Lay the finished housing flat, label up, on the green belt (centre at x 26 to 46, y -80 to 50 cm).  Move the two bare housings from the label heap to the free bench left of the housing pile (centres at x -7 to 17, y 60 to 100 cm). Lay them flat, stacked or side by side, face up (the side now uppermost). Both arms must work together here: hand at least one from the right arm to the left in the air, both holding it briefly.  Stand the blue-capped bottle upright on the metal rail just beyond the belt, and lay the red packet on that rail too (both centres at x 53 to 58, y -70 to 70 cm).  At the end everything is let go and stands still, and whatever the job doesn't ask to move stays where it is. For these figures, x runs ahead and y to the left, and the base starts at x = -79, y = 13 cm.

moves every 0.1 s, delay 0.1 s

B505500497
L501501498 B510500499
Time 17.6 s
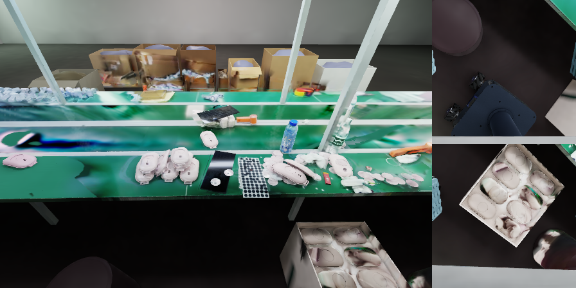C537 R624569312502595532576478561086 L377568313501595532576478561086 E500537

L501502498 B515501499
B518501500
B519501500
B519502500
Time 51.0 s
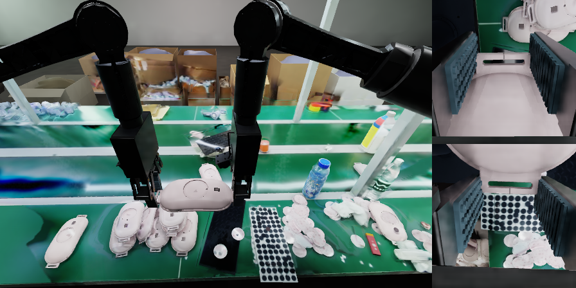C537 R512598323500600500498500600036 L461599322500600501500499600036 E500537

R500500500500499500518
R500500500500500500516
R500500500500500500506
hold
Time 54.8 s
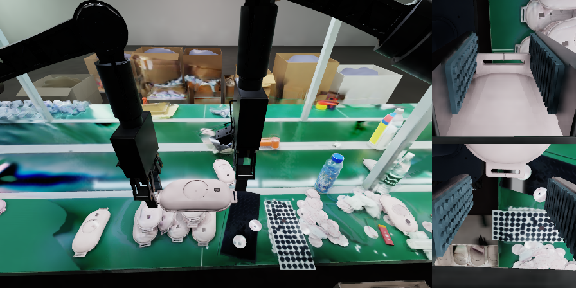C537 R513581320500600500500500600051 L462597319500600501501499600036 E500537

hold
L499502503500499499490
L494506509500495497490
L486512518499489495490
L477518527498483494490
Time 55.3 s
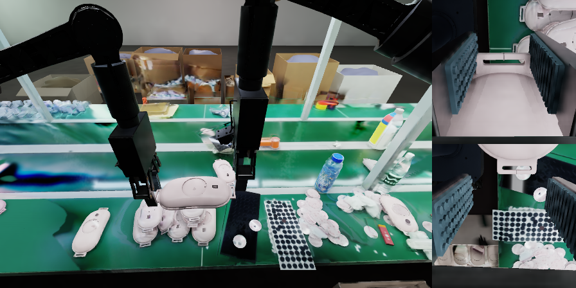C537 R513581320500600500500500600051 L460599323504600500494501600036 E500537

L468526532498479493490
L458535535498475492490
L446543535497471492490
L434551531496468494490
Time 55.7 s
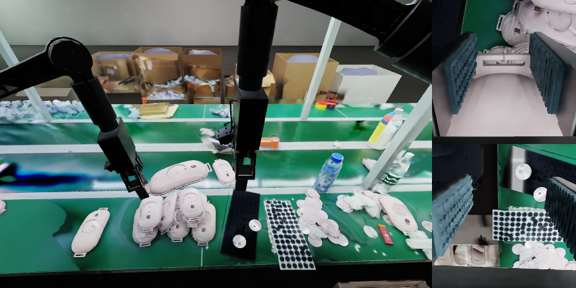C537 R513581320500600500500500600051 L443613338516599500459507591036 E500537

L423559523495466496490
L414564513495465498490
L407567501495466501490
L402566488495467503490
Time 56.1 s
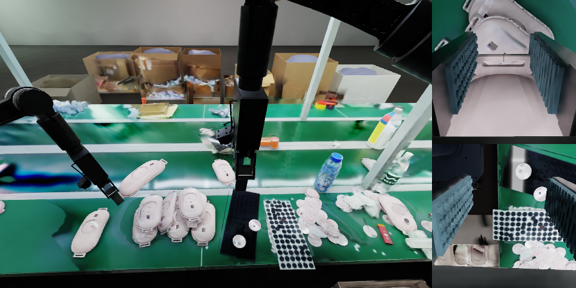C537 R513581320500600500500500600051 L403642344517598502417514553036 E500537

L402562475495468505490
L405556466496471507490
L412548460496474508490
L422538457496478508490
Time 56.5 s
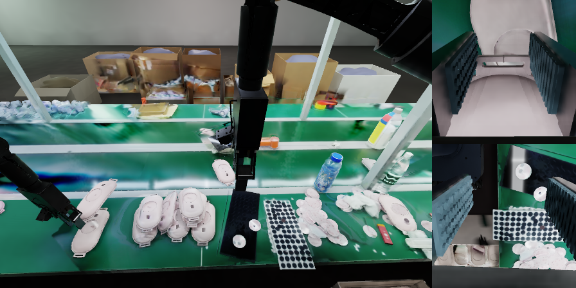C537 R513581320500600500500500600051 L368662332508600502402508518036 E500537

L436528460497483507490
L453519469498488505490
L473510481498493503490
L490504492499497502490
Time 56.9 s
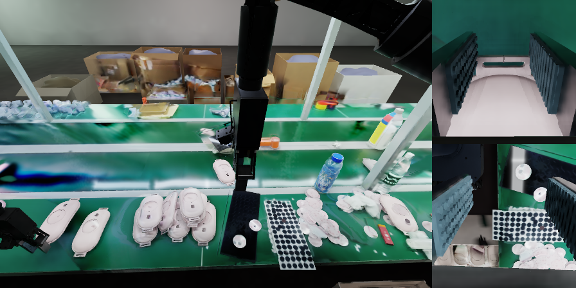C537 R513581320500600500500500600051 L347671319500600499400500499036 E500537

L498501498
hold
hold
hold
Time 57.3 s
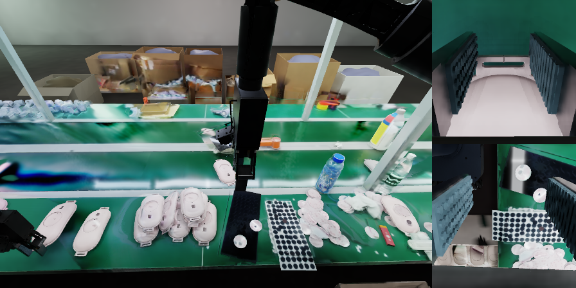C537 R513581320500600500500500600051 L348671319500600499400500499036 E500537

R500501503
R502503509500503502500
R504506516501506504500
R507510525502509506500
R510514533502511507500
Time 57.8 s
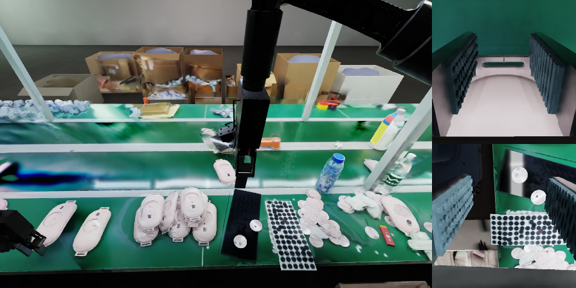C537 R514583325495600502508499600051 L347671319500600499400500499036 E500537

R515517540501514508500
R520521546501517509500
R526527550502519510500
R533532553503521510500
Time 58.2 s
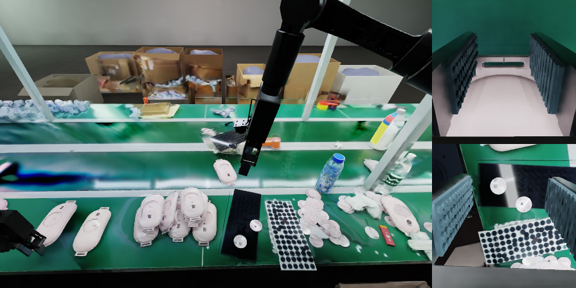C537 R522592344483598507532499595051 L347671319500600499400500499036 E500537

R540537554503523510500
R548543554502525510500
R557548551502526509500
R565553546503527508500
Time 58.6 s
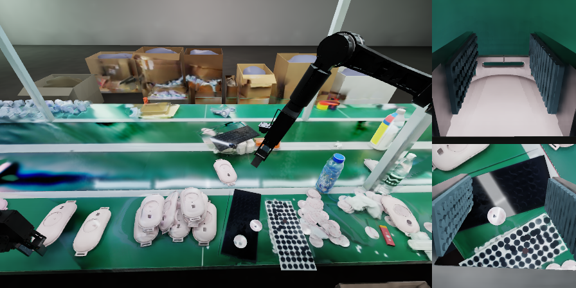C537 R541609367474594520564502577051 L348671319500600499400500499036 E500537

R573557540503527508500
R580559532503527507500
R585560522504527505500
R589559511504527503500
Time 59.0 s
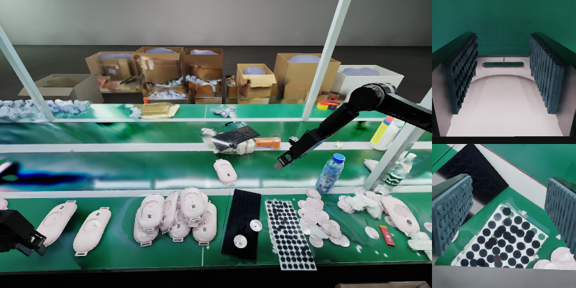C537 R578635381476590538591506542051 L348671319500600499400500499036 E500537

R592557501504526502500
R593553491505524502500
R591549481505522501500
R588543473504521499500
